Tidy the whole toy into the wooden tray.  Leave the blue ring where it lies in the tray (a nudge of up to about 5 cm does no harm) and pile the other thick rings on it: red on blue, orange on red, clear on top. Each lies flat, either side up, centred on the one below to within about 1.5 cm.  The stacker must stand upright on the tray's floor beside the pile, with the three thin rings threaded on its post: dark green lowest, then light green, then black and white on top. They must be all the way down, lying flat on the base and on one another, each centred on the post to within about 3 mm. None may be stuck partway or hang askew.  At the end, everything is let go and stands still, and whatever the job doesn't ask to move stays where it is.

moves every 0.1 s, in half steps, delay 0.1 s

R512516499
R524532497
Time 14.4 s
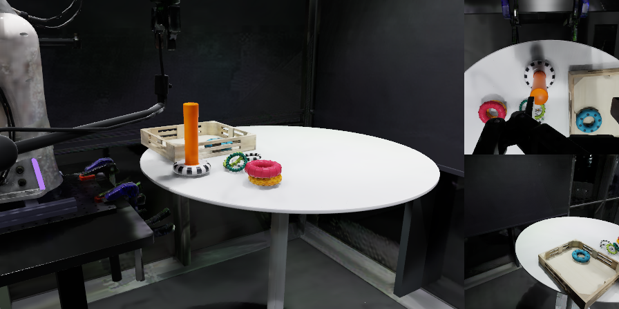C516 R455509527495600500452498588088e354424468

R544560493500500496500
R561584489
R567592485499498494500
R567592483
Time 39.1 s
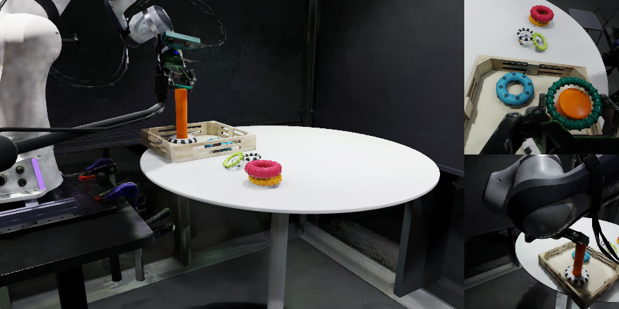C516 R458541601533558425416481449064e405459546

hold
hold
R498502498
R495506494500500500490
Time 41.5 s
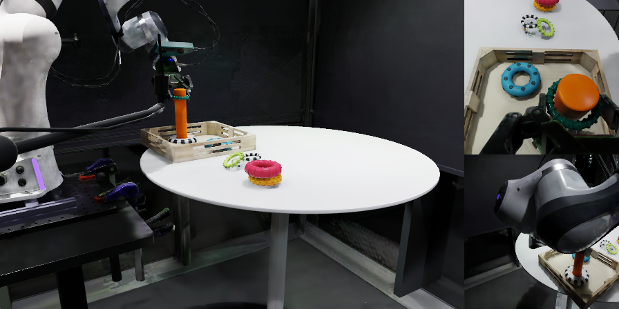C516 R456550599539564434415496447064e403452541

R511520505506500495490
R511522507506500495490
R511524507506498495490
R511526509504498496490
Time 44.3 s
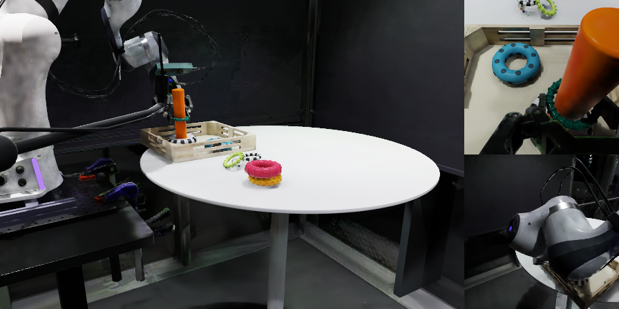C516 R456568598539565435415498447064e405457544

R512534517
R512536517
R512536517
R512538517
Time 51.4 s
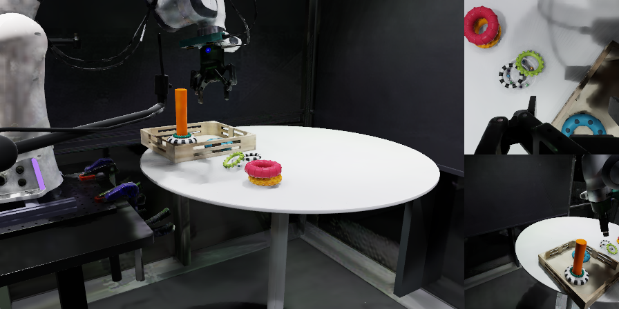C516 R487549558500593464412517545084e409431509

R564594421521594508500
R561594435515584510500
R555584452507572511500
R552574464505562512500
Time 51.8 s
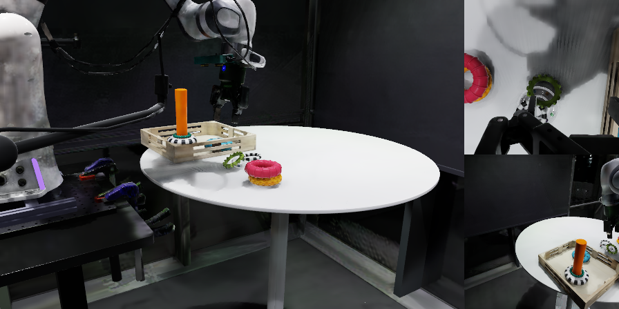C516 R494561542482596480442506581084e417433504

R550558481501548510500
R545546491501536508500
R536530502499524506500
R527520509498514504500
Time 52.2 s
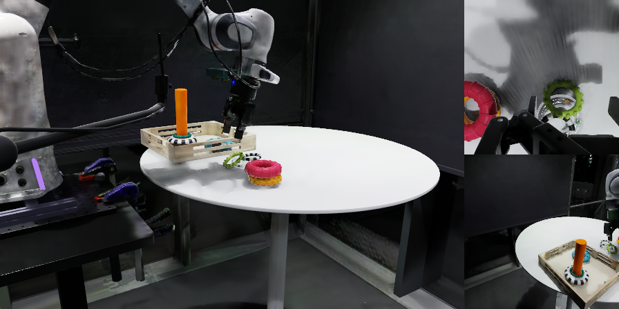C516 R499569536474596488462502592084e424437504

R521512512498508502500
R517508512496506502500
R517506512496504502500
R515506510
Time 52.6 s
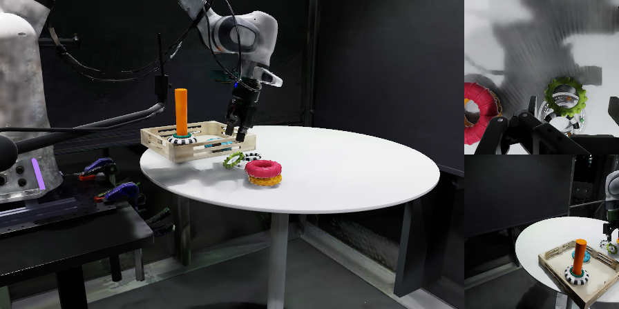C516 R500570536473596489465501594084e426439504

R513506509
R509504507
R507502505
R502498504
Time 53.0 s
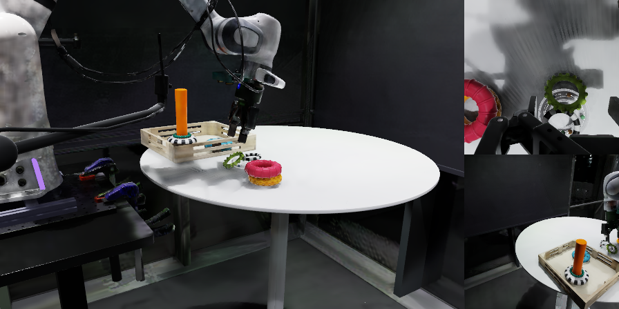C516 R501571537472595488466502594084e427440505

hold
R500496498
R500496496
R498498496
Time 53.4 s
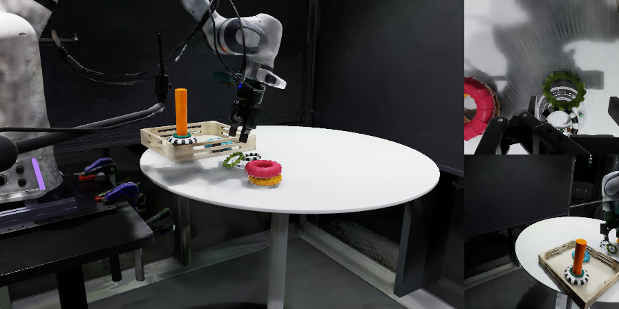C516 R502571538472595487466502594084e428441506

R498498496
R496498498
R496498498
R496498498
R496498498
R496498498
R496498498
R496498498
R496498498
R496498498
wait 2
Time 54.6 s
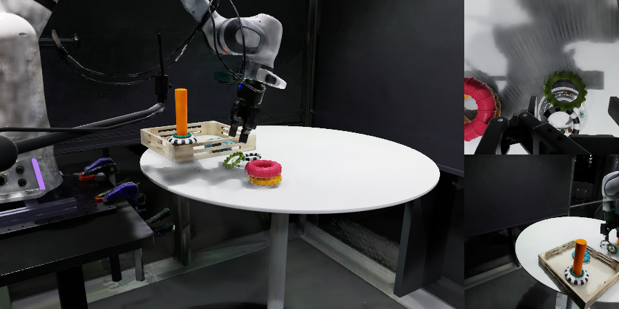C516 R502571538472595487466502594084e428441506

hold
hold
hold
R498518498
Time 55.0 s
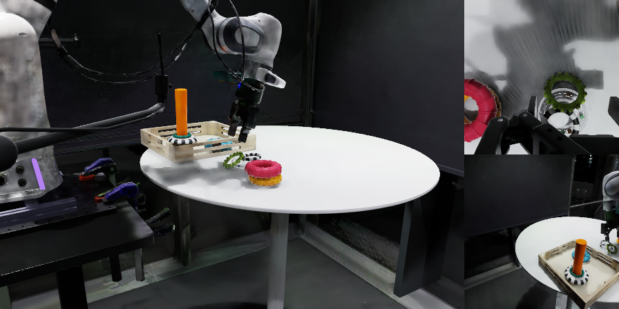C516 R501571537472595487466502594084e427441506

R494536497
R491552495
R496564496
R502570500
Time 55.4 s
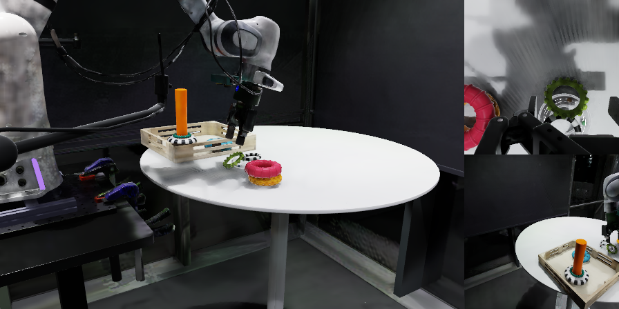C516 R499574536471595487466502594084e428441506

R506574503
R511566505
R513558507
R513542507
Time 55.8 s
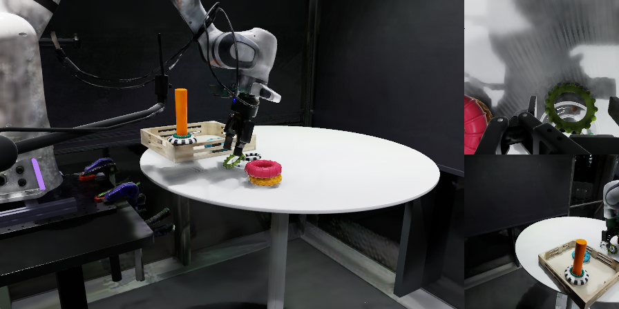C516 R498581536471595487467503594084e430443507

R515530508
R515520508
R515516508
R515516508
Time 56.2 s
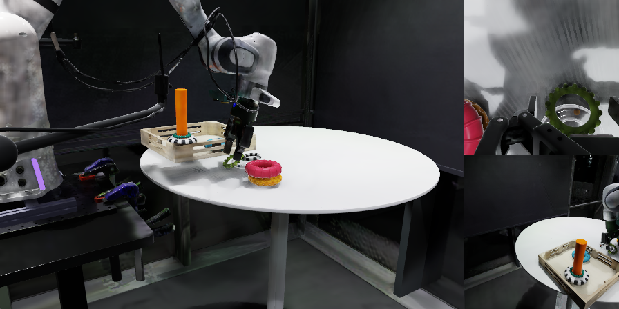C516 R498584535471595487467503594084e431444508

R515516508
R513516509
R511514507
R509508505
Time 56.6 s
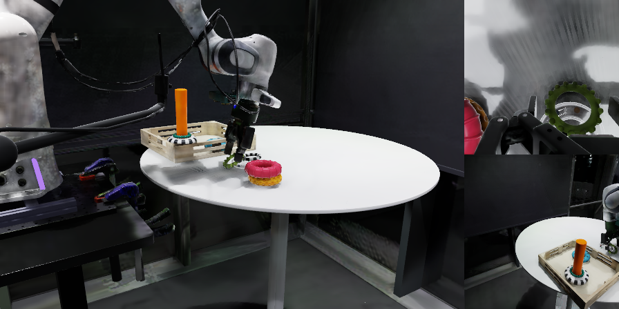C516 R499585536472595487466503594084e431445508

R507504505
R504500504
hold
R498496500
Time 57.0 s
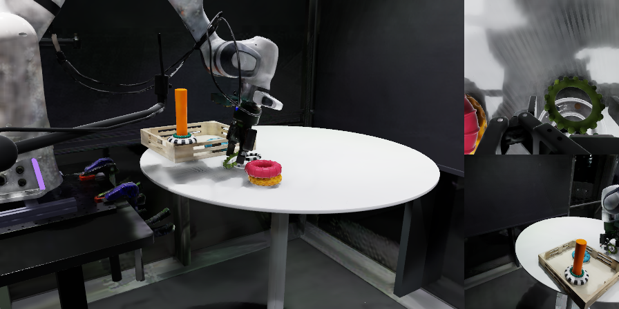C516 R500586537472595487466503594084e433446508

R496496500
R494498499
R494498499
R496498498
R496498498
R496496496
R496498496
R496498496
R496498496
R496498498
R496496498
R496496498
R498496498
R498496498500500500460
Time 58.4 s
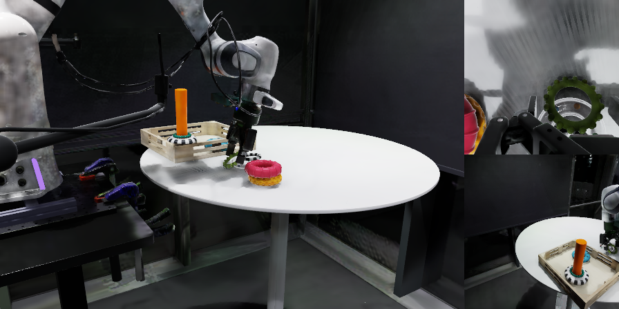C516 R500586537472595488466502594084e433446508

R498496498500500500460
R498496500500500500460
R498496500500500500460
R498496500500500500460
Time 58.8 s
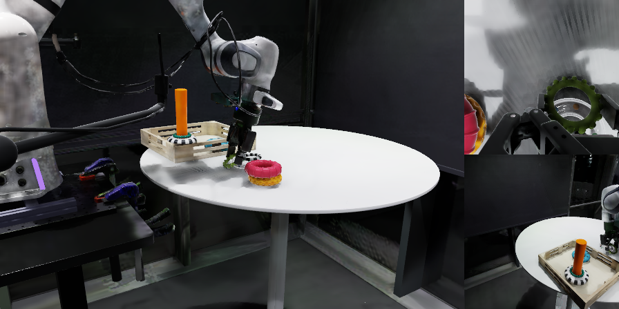C516 R500586537472595488466502594067e433446508

R498498500500500500460
R500498498500500500460
hold
hold
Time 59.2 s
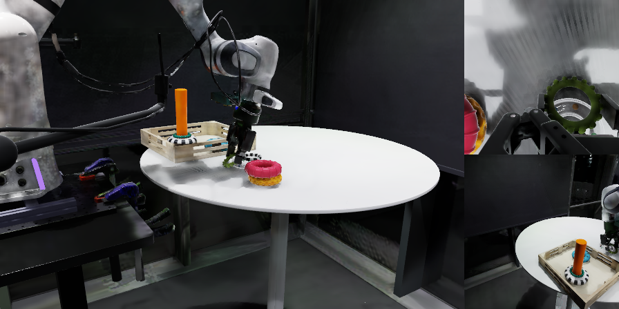C516 R500586537472595488466502594067e432446508

R498480502
R498460504
R490430515500504504490
R483410528499508506490
R464390558498518516490
R451380586496526523490
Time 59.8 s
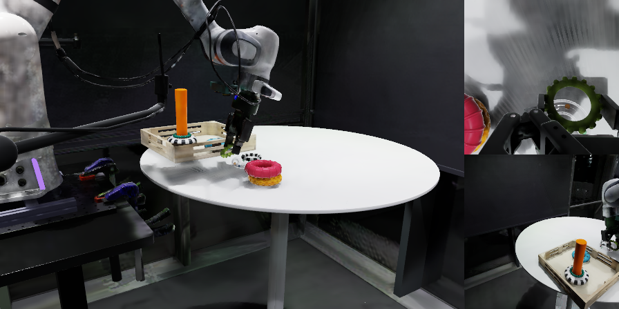C516 R497576538468594488467501595067e429442507

R440378611493532527490
R437384623489532529490
R434394630487532532490
R436402632485532532490
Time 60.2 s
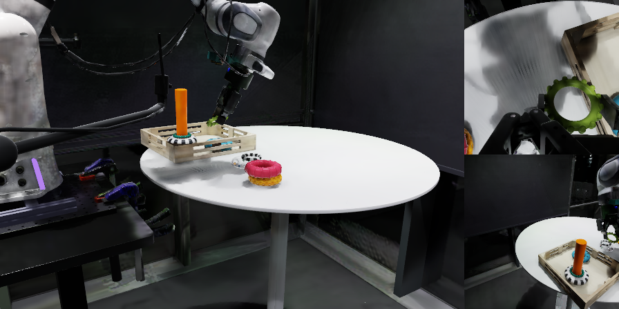C516 R486557553453588492481498598067e425439507

R436410634483532532490
R438418635482532534490
R441432639482530534490
R443446641480528534490
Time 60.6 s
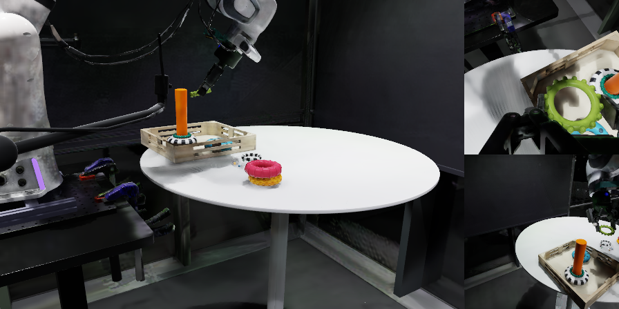C516 R472539571438578496495501600067e424440511

R448470634479526532490
R452492630477524531490
R460514617479520526490
R465530606480518524490
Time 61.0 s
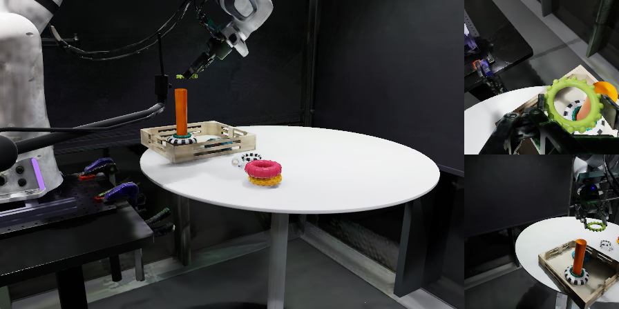C516 R460530589425566499506509599067e427446517

R477544583484514520490
R483554562486512516490
R494558539487508509490
R499556524490506505490
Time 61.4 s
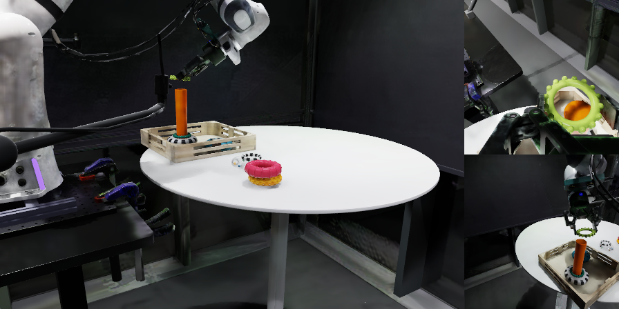C516 R454533599419558500511514598067e430453522

R504544518492504501490
R508534517494504499490
R510526517494504499490
R510524517494504497490
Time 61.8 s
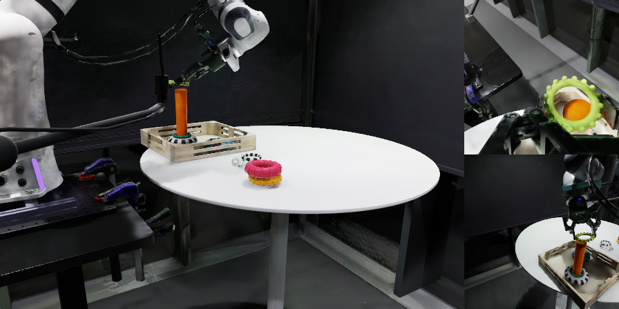C516 R453536600417556500511516598067e432455523

R510524517494504497490
R510524517494504499490
R508524517496504498490
R507522513
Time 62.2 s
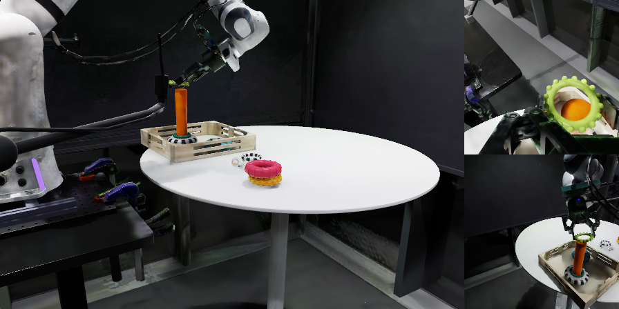C516 R453537601417556499511517598067e432456523

R507516509
R506506503
R504500500
R502496498
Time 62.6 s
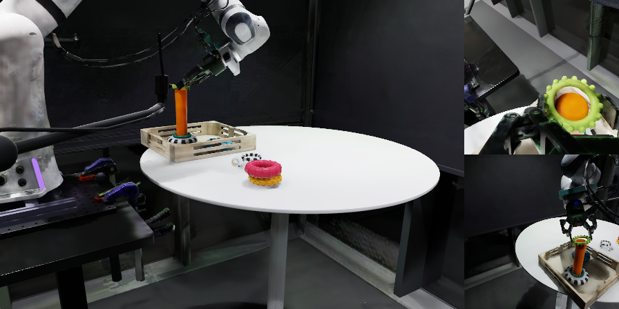C516 R454540602418557500512519597067e433458525

R500494498
R498496496
R498496496
R496496496
R496496496
R498496496
R498496496
R498498496
R498498496
R498500496
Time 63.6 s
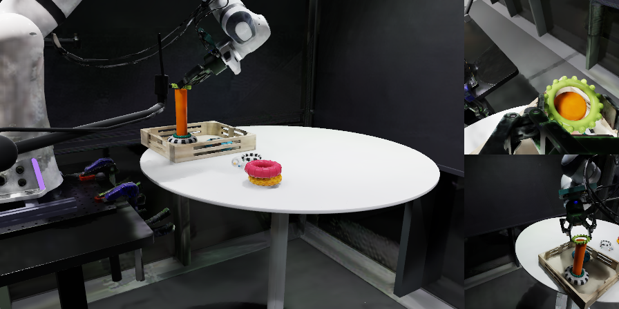C516 R455539602418557500513518598067e433458525

R496500496
R496500496
R496500496
hold
hold
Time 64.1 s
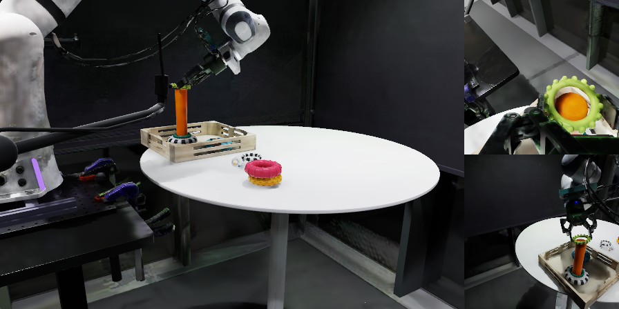C516 R454539602418557500513518597067e432458525

hold
hold
R502506496
R499510492
R499510492
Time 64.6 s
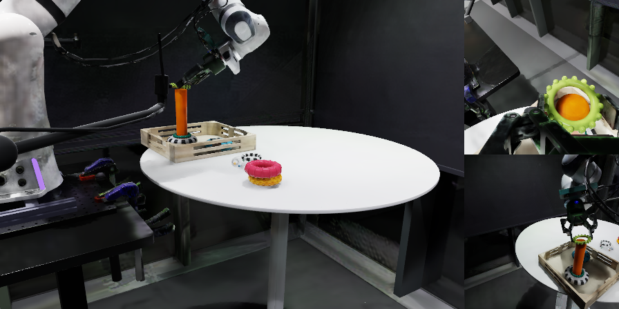C516 R454539602418557500513519597067e432457525

R499510492
R497510492
R499512494506500495490
R500512496509500493490
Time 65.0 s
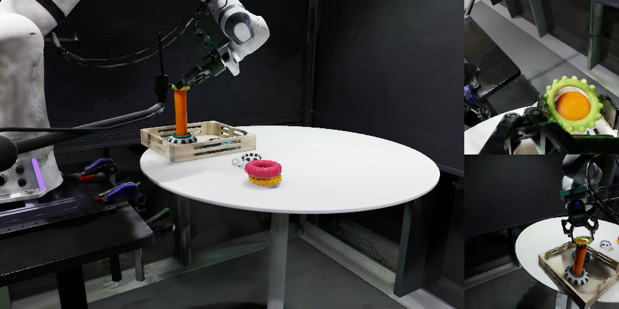C516 R454540601418557500513519597066e432457524

R502514498509498493490
R500516498509498493490
R500516500510498495490
R502518500510498495490
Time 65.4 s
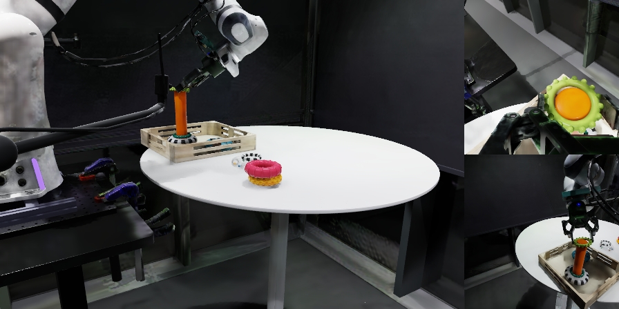C516 R454542601419559502514515598066e431455523

R502520500510498495490
R502518502510500495490
R502518502510500495490
R502518504511500493490
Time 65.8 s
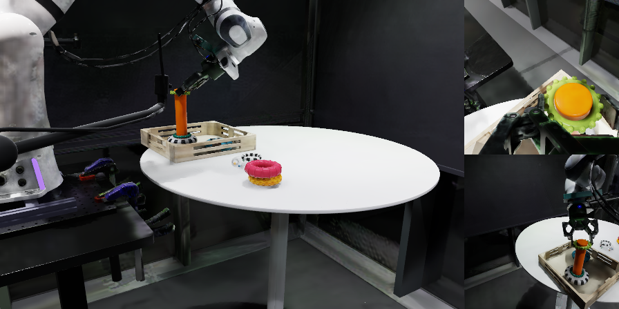C516 R454545601421561504514511598066e430454523

R502516504513498493490
R502516504515498492490
R500516504515498492490
R500516504515500492490
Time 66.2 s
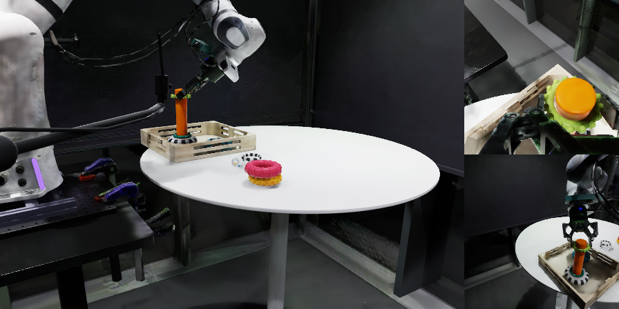C516 R455548601423564507514505599066e429452522

R500516504512500495490
R498516502508500497490
R500516502
R500518502
